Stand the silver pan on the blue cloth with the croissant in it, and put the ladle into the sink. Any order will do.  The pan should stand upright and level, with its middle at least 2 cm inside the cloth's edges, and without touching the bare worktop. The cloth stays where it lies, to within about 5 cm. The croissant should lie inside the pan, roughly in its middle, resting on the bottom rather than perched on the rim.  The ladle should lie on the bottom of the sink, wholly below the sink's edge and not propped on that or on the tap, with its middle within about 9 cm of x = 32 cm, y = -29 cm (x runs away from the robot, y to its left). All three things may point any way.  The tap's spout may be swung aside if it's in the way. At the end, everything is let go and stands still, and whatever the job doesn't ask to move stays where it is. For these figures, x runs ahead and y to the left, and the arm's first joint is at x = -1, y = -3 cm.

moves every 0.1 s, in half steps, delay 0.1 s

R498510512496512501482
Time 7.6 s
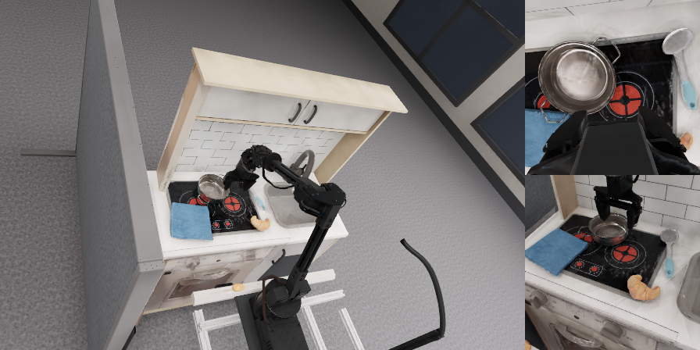C542 R569691419500600507403502476050

R488522518492520501482
R486526520492518501491
R491526507492510499500
R494526501492506497500
R492524499494506499500
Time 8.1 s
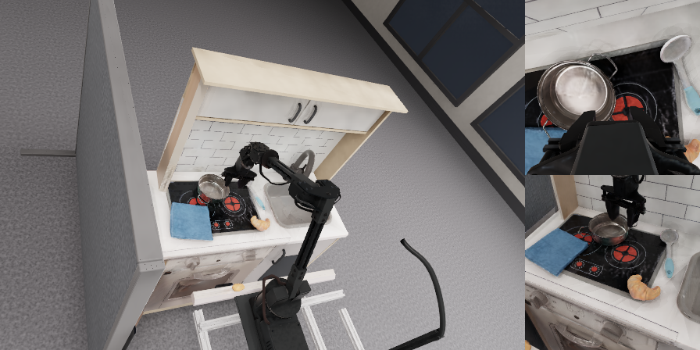C542 R568693424500600505401500486033

R490526499494506499500
R490524499494504499500
R490524499494504501500
R490524499494506501500
R492520499496504499500
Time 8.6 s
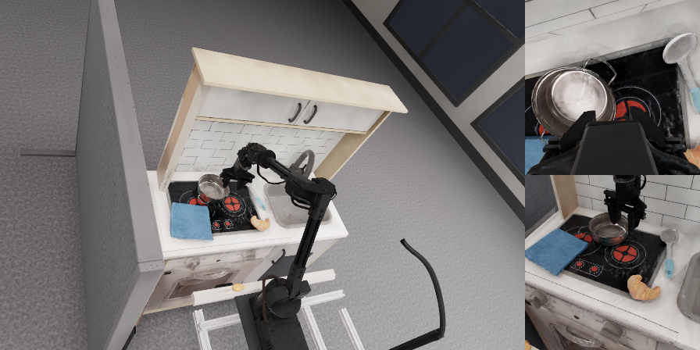C542 R568697424500600502400500490033

R492514499
R492510497
R491508495
R491508495
R491508495
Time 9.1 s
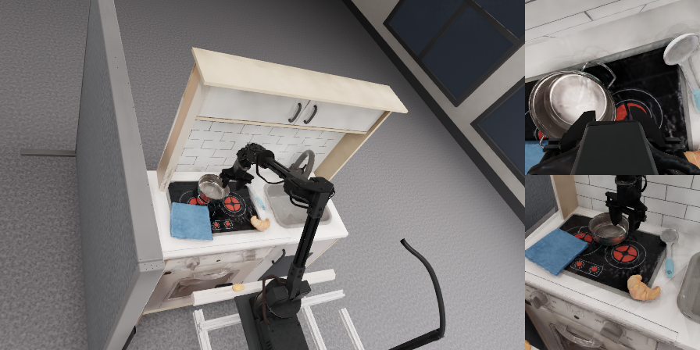C542 R568698425500600501400500491033

R494508497
R494504497
R496502499
hold
hold
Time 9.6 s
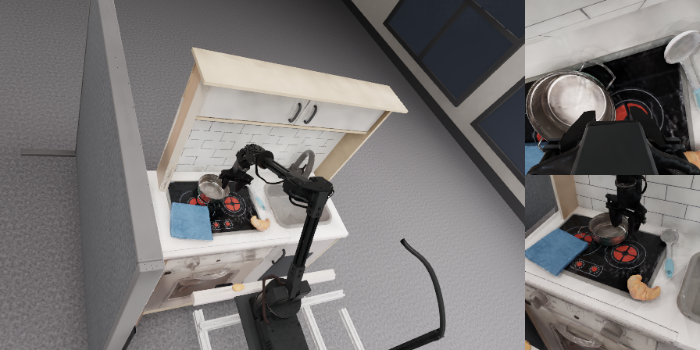C542 R568699425500600501400500492033

R497514492498500498500
R494530483
R498540484
R498540484496498497500
R500534488496498497500
R501526492
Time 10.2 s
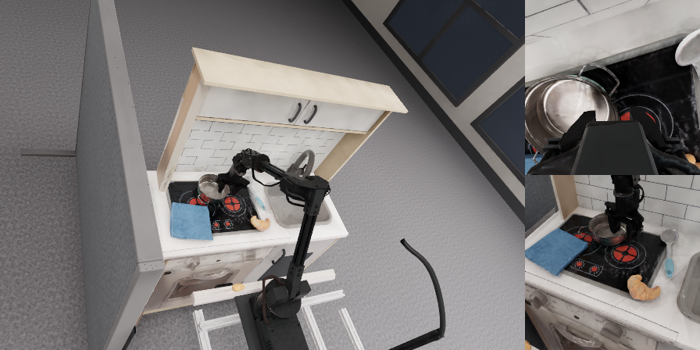C542 R566705424500600501400500494033

R501514494496498499467
R501508492496498499467
R501504494498498498482
R503506494498498498493
R503506492498498498493
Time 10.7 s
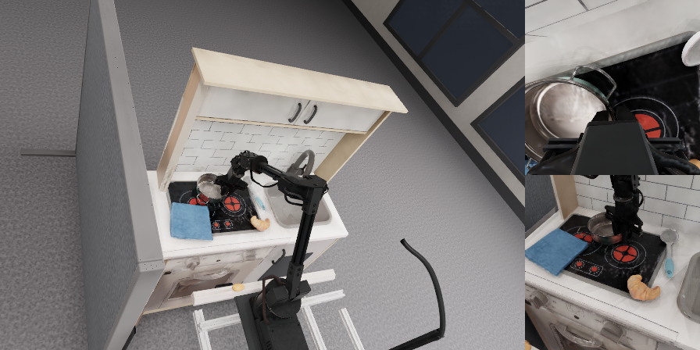C542 R566706424500600501400500494007

R503506492498500498493
R501484496500498498493
R498460500
R499444504502496500493
R497438508506496501493
R494448513510498503493
R496468513508498503493
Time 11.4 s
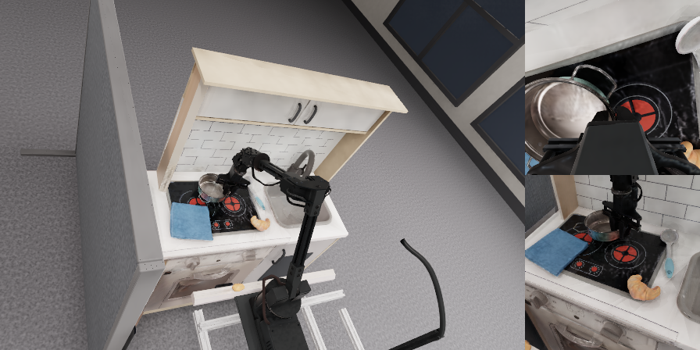C542 R566701423501600498400501494007

R497482508
R499484508
R499484508
R499486506
R499488506
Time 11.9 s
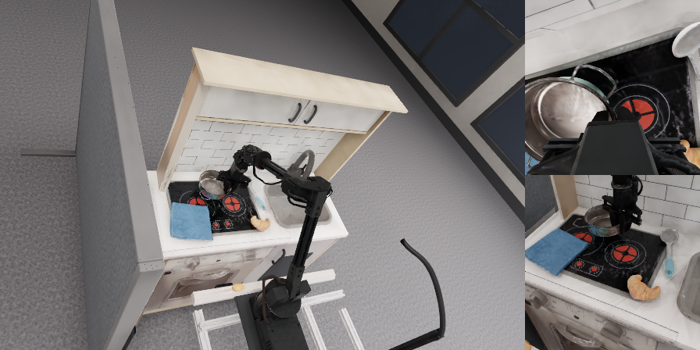C542 R566700423501600499400501493007

R501492504
R500494502
R502496502
hold
hold
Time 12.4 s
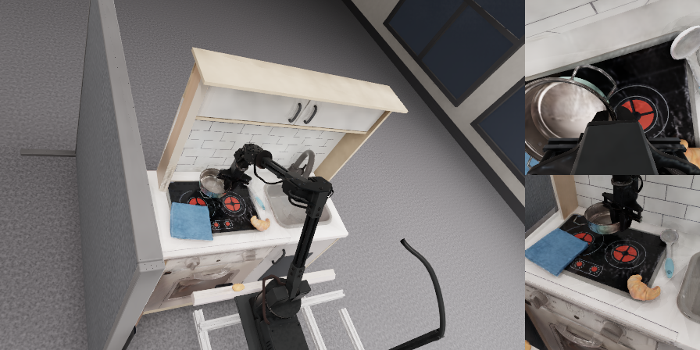C542 R566698424500600500400500493007

hold
R493502473
R483502446502500498493
R477500428
R470502425
R473502427500496498493
R475502429
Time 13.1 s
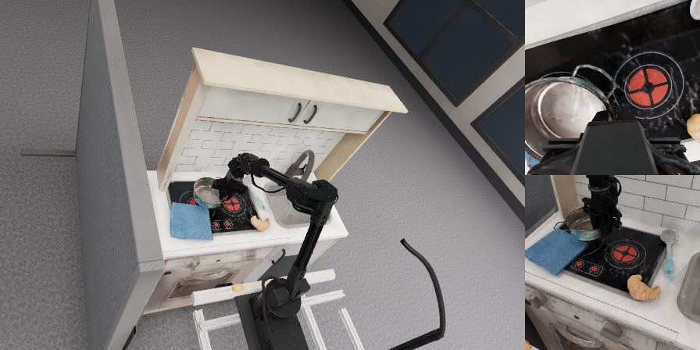C542 R562698410502600500400502493007

R475504429
R478504434
R484502452
R487510463500498498493
R490518467
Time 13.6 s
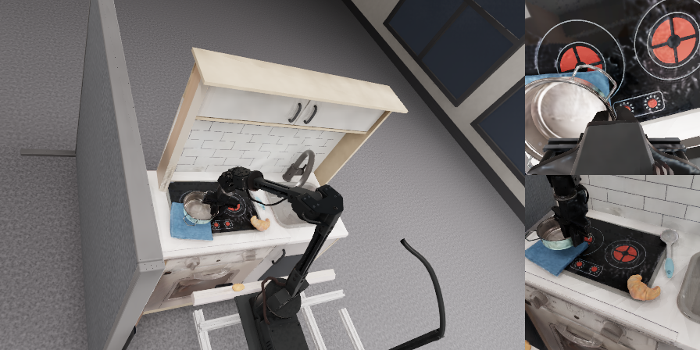C542 R557699397503600500400503492007

R492520469
R493516479
R497518488
R499520492
R503524492
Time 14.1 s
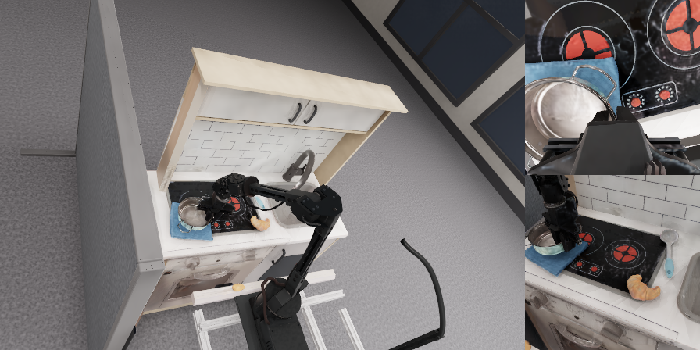C542 R555701394502600501400502491007

R503524494
R505526493
R505528491
R505522491
R505516493498502496516
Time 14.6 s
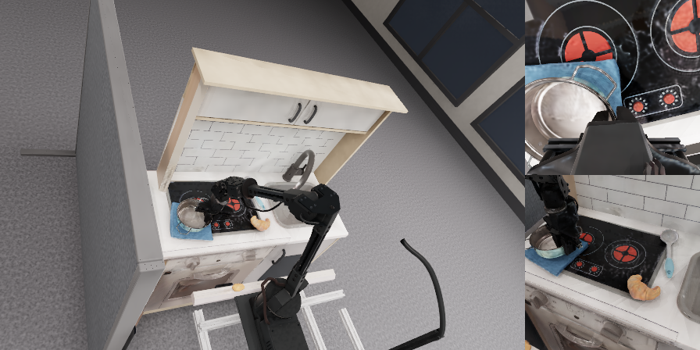C542 R555703394501600502400502491007

R505514493498502496517
R503514494498500496512
R503512494
R505514491
R503510494
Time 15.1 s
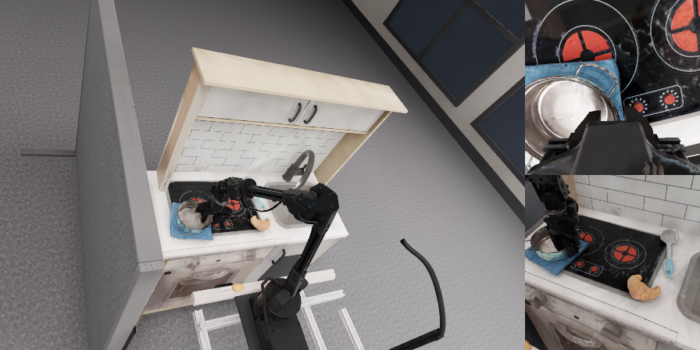C542 R556704394502600502400502492022

R501506496
hold
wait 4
R499472504500500502500
R499444508501502504500
R505442511501496504500
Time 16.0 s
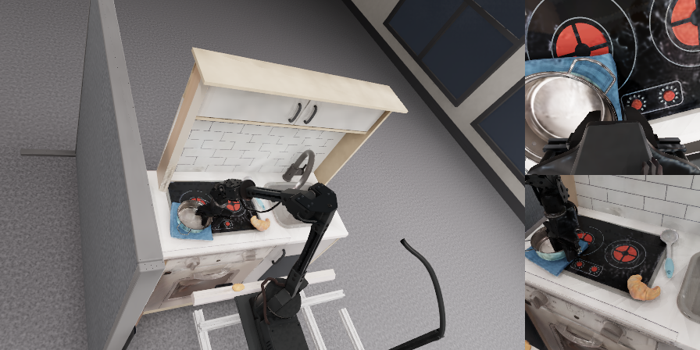C542 R557703392506600498401506492022

R508442517505490507500
R518462516503478508500
R526476515503470506500
R536488514501470506527
R538490513501468506527
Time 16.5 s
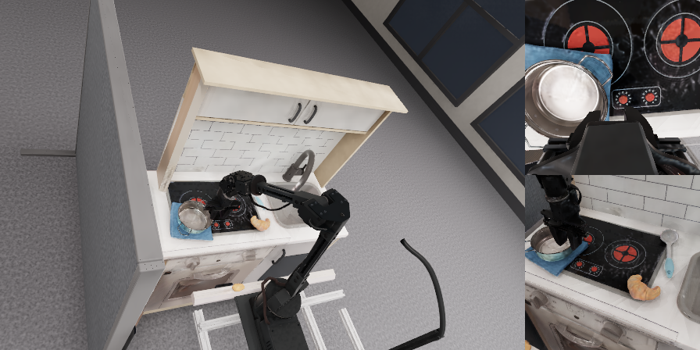C542 R561696394503600502407503464034

R542492513501470504515
R542494511501470504500
R542494511501470504500
R542494513501470504500
R540494513501472506500
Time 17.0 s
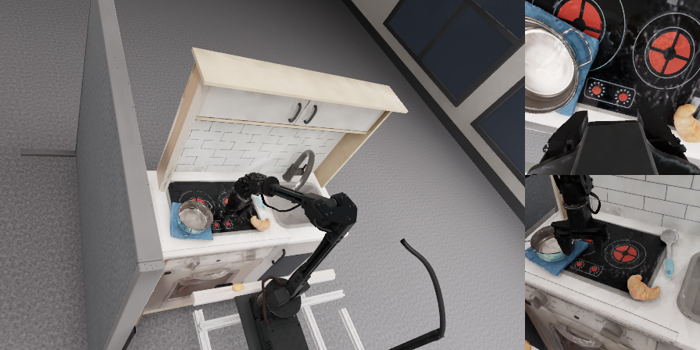C542 R571697396503600501425502434049

R540494511501472506500
R542494513501470504500
R544494513501470504500
R542494511501472504500
R542494511501472504500
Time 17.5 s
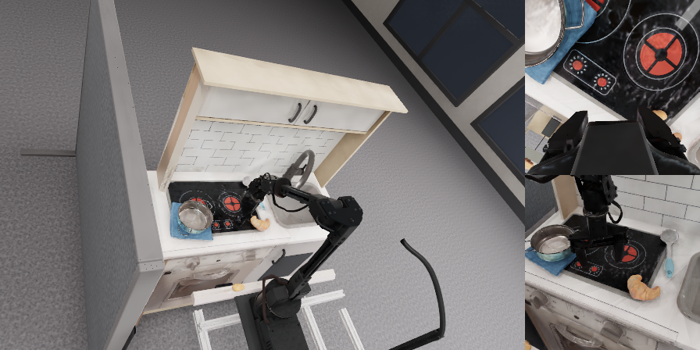C542 R581697399501600500451501413049

R544494511501470504500
R543496509501470504500
R543496509501472504500
R543496509501470504500
R527494507501486504500
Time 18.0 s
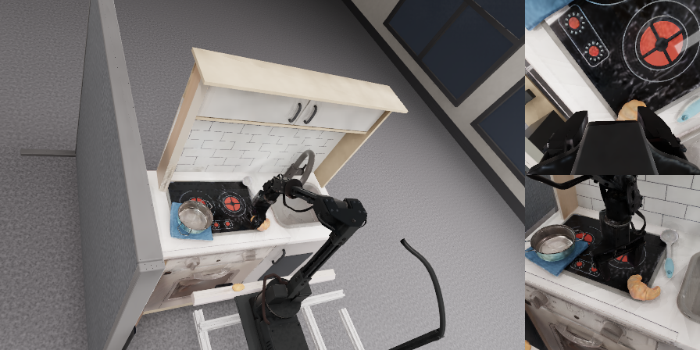C542 R591698401500600501484501401049

R525496503498490502500
R525498503498478502500
R525498505501482504500
R517502504500492502500
R510508503
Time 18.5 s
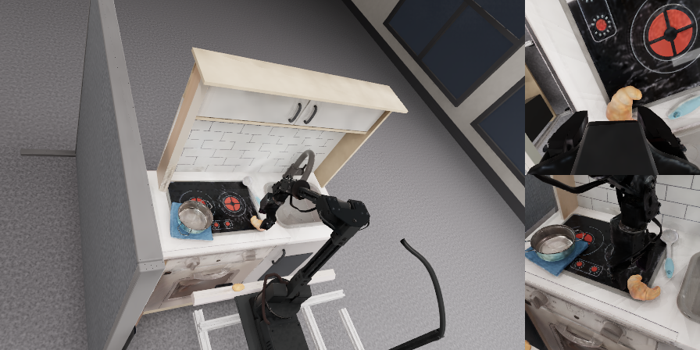C542 R597698402499600501498501400049

R508510501500498502500
R508512501500496502500
R508514501498496502500
R506512501
R504506501
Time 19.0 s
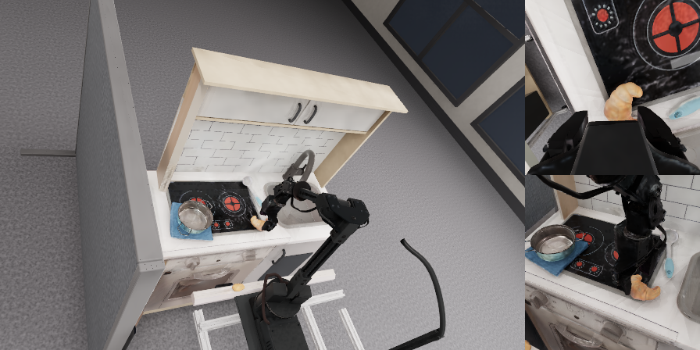C542 R598700403499600500503500400049

hold
hold
hold
hold
hold
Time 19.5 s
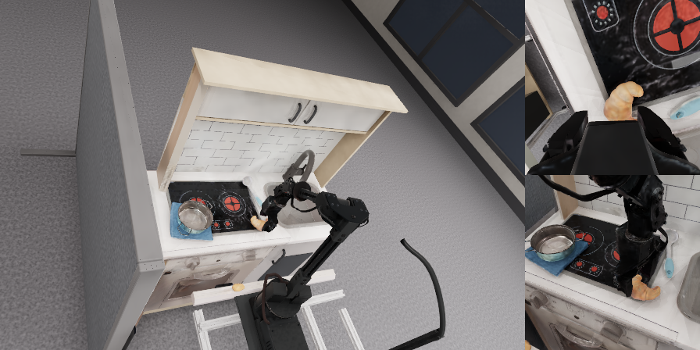C542 R598700403499600500502500400049

hold
hold
R500522502502500500500
R502542504506502499500
R504544498
R501534496
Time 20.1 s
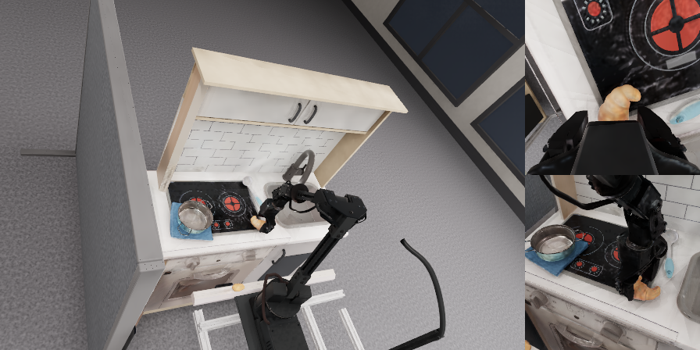C542 R599706403498600503501503400049

R502518498498500500460
R499508496498500500460
R500502498500500500465
R500500500500500500468
R500500500500500500468
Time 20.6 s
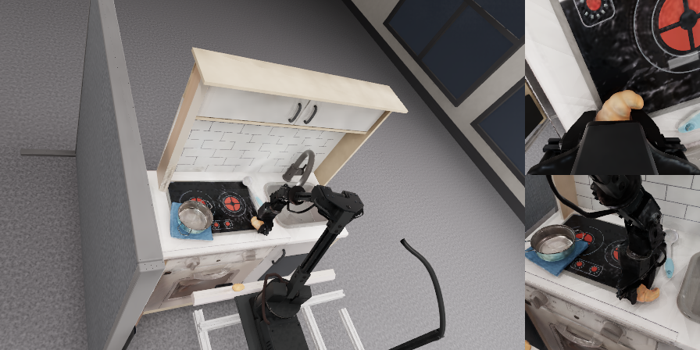C542 R599709403498600503502503400032

R500500498500500500468
R500476502
R499450504
R499436508502502500490
R498426518510502501490
R500450516510500501490
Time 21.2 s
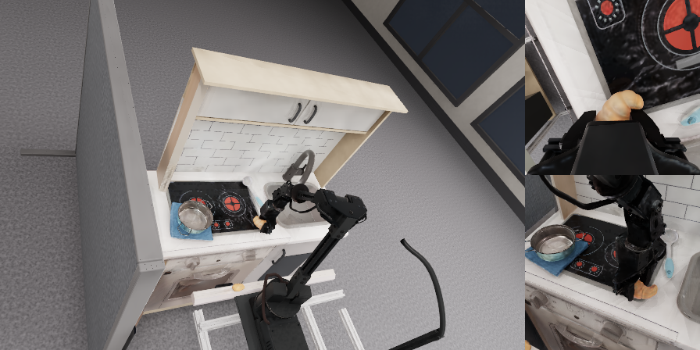C542 R599701402498600499502499400032

R502476512508500499490
R501488508
R501488508
R501490508
R501488506
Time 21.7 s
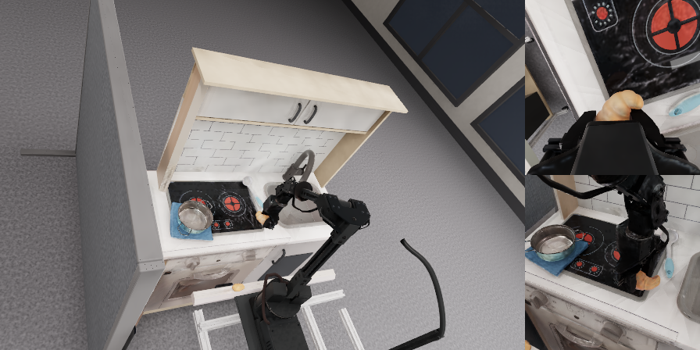C542 R599699403498600501502501400032

R501490504
R499494504
hold
hold
hold
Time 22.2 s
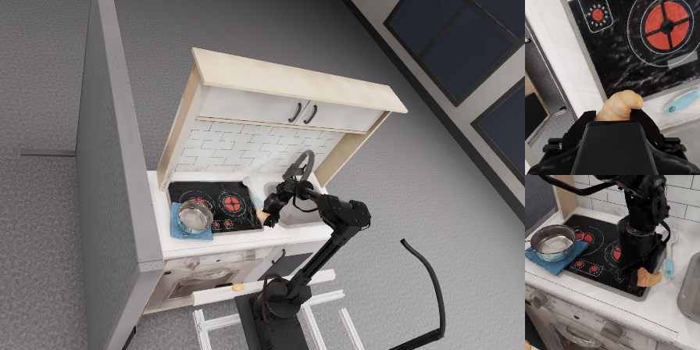C542 R599698404498600502501502400032

hold
R473496493500506500490
R448492486498512500490
R431492483498510502490
R423494482500508502490
R425494481500508500490
R425496479498510500490
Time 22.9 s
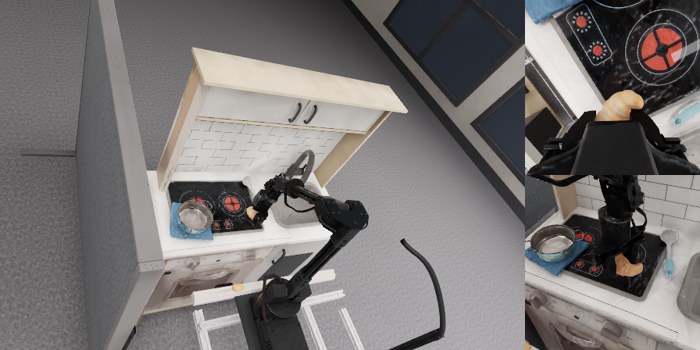C542 R586696400499600502483502401032

R423496480500510500490
R423498478500510500490
R423500478498510500490
R425500477498510498490
R427502477498510498490
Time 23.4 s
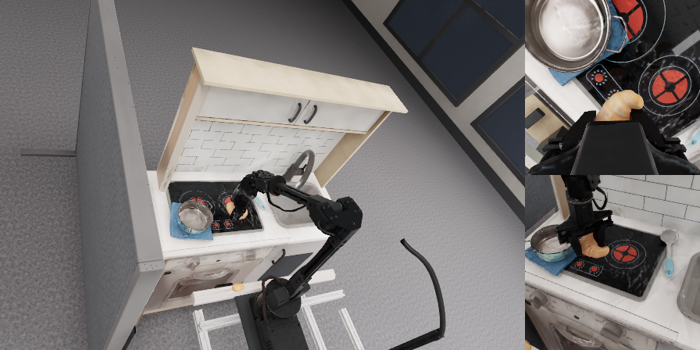C542 R569693397498600504466503406032

R426508475496510499490
R426508473496510499490
R428508473496512497490
R432518476498512496490
R441530477498510498490
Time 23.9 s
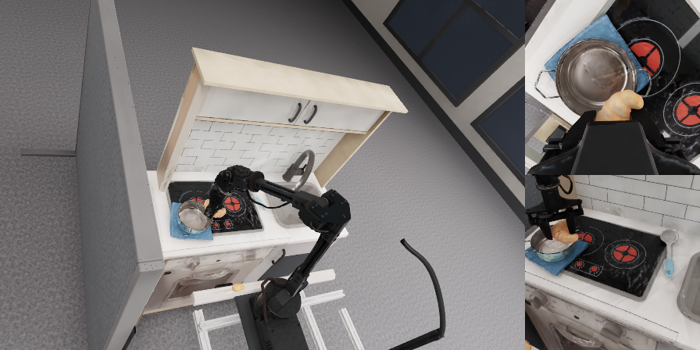C542 R553693393498600503452501412032

R463526482
R481532490
R489538495
R493540495
R497528494
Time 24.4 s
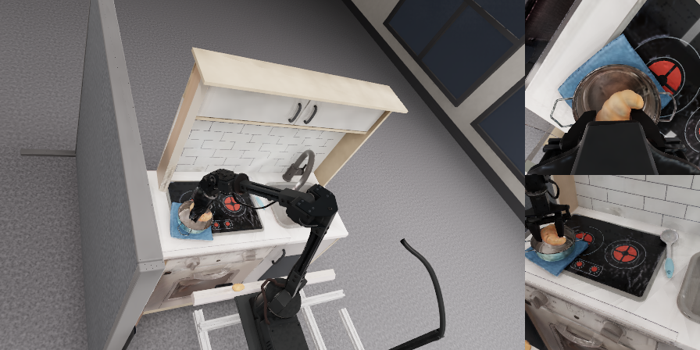C542 R546699391498600503449501414032

R499524494
R499526494
R501528496
R503528496
R503528494
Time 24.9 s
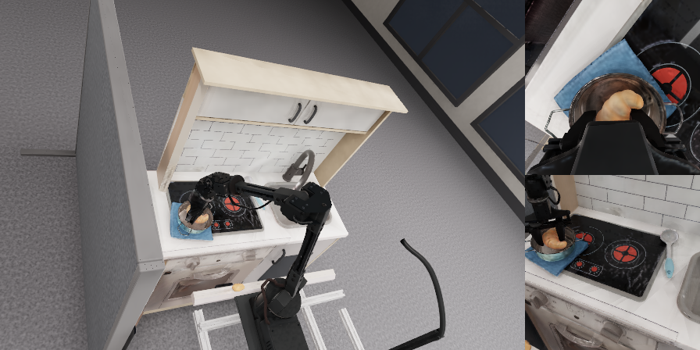C542 R545702392497600503449502414032

R503526494
R503524494
R505518493498500496514
R503514492498500496507
R503512494498498498505
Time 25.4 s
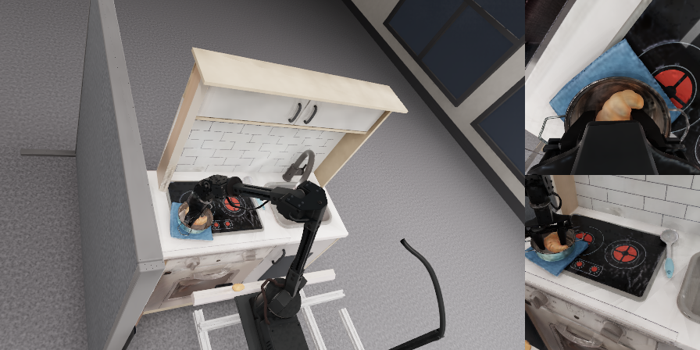C542 R545704392498600503449501414040

R505512493
R503512494
R503510494
R503508496
R502506498
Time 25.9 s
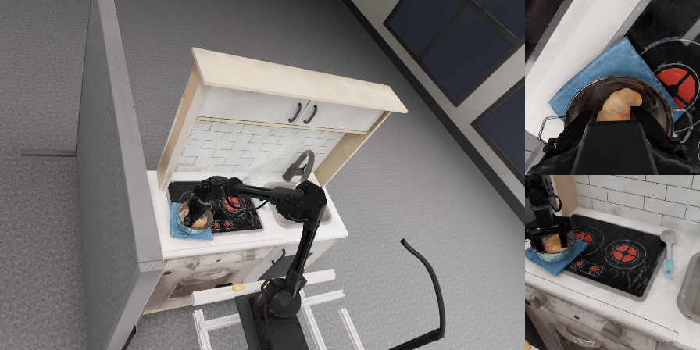C542 R546705391498600502449501414039

hold
hold
hold
hold
R498472500
R499444504
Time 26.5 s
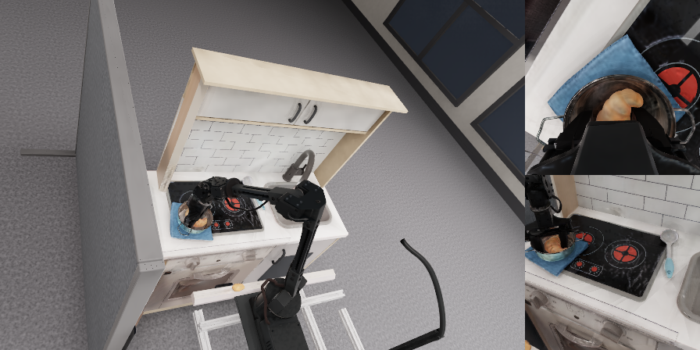C542 R546706391500600501449501414039

R506436519502504502500
R514436534505508507500
R532460548505512505500
R546480559504516503500
R554490560502520502490
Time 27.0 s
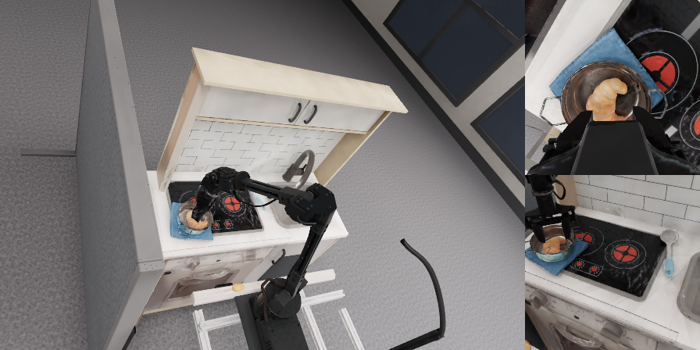C542 R551698395500600500446501416039

R556492559502520502490
R558494559502518502495
R558496559502518502500
R558496559502520500500
R559500555500520500500
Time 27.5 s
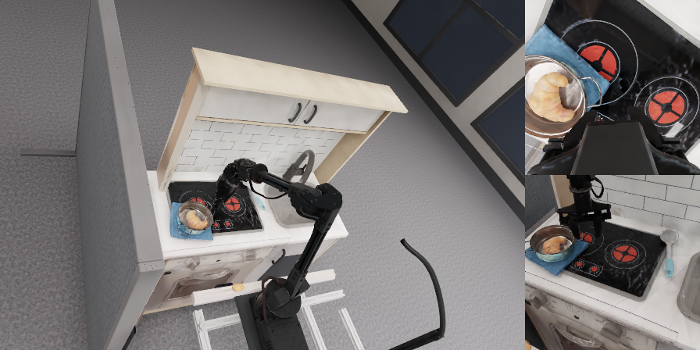C542 R563697408499600503436502424029

R559502555498518500500
R561502555498518500500
R561502555500518500500
R561502555500518498500
R561502555500518500500
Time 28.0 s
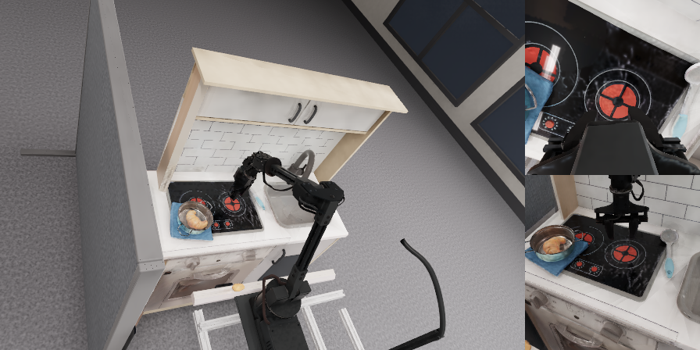C542 R575697420500600503427502432029

R559502551500518500500
R542502531498514500500
R536500530500512500500
R536498532500510500500
R536500532500508500500
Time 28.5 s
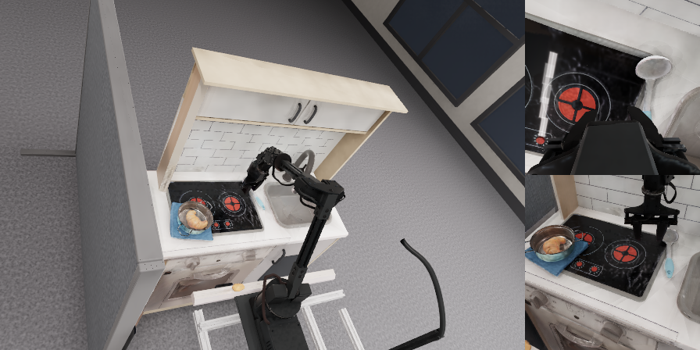C542 R584698428500600502421502439029

R529500523500508500500
R524504517500508500500
R518506514
R516506514
R516508514500504500500
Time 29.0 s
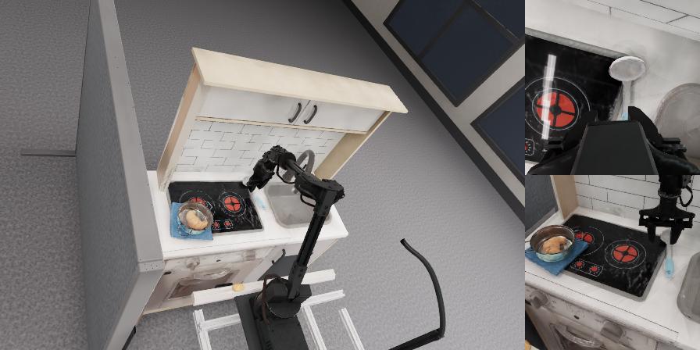C542 R589700432501600502419502442029

R516506514
R514506512500504500500
R516504514
R511502511
R509498509
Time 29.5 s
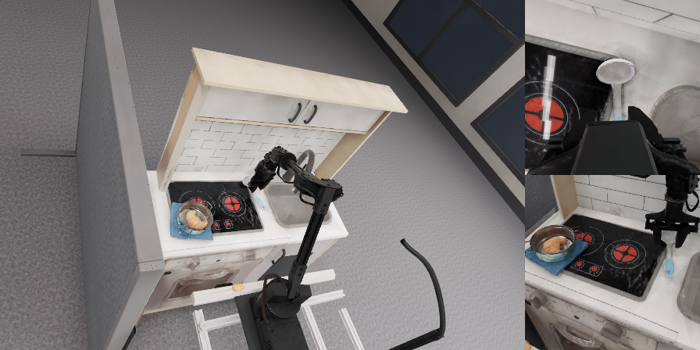C542 R591702434501600501417501444029

R505496505
R505496505
R505496505
R505496505
R504496503
R502498502
hold
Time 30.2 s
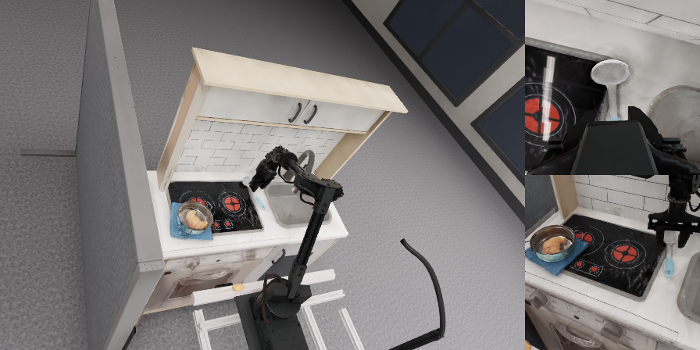C542 R592702435501600502417502444029

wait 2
R494514497
R489530493500502500500
R489542493
R493544493
R495536491
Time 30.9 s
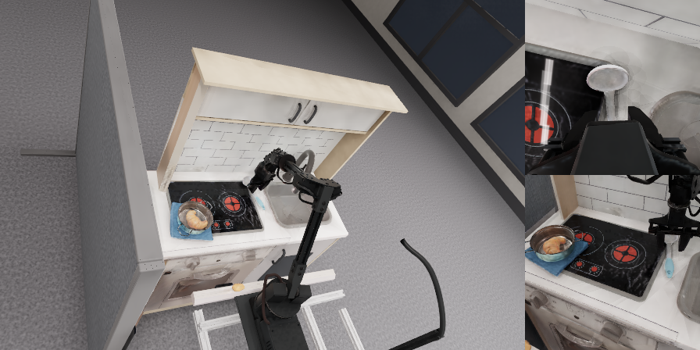C542 R592707436501600504417503444029

R497526490
R497516492498500500470
R497510494498502500470
R497506494498502500485
R497506494498500500490
